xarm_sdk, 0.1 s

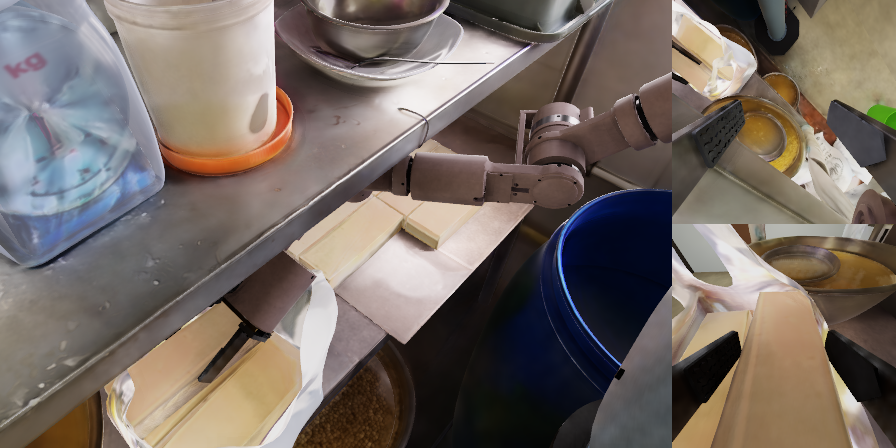R 490 169 169, 3 87 -49, 100 -3 0, 82. L 302 436 431, -4 -6 -100, -70 71 -1, 82. Camera 126 277 775, 46 -49 -74, -73 -68 0
right.set_servo_cartesian([490.2, 169.5, 169.3, -180.0, -60.8, 88.0])
right.set_gripper_position(850)
left.set_servo_cartesian([302.0, 436.2, 430.9, -179.2, -4.4, -135.4])
left.set_gripper_position(848)

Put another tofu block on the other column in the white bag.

right.set_servo_cartesian([490.3, 160.5, 192.4, -180.7, -62.3, 88.6])
